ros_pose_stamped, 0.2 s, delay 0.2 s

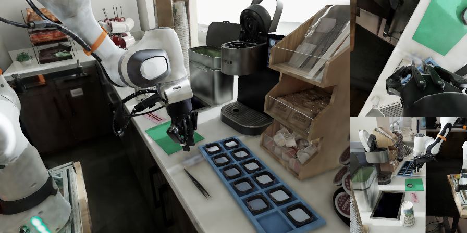R 441 -52 53, 8 -18 -98, 87 50 -2, 28. Camera 193 -551 468, 34 80 -49, 89 -44 -9
pose: {position: {x: 0.4410, y: -0.0524, z: 0.0533}, orientation: {x: 0.497, y: 0.862, z: -0.055, w: 0.081}}
gripper: {position: 0.0278}

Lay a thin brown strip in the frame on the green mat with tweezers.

pose: {position: {x: 0.4127, y: -0.1188, z: 0.0564}, orientation: {x: 0.633, y: 0.763, z: -0.084, w: 0.102}}
gripper: {position: 0.0281}
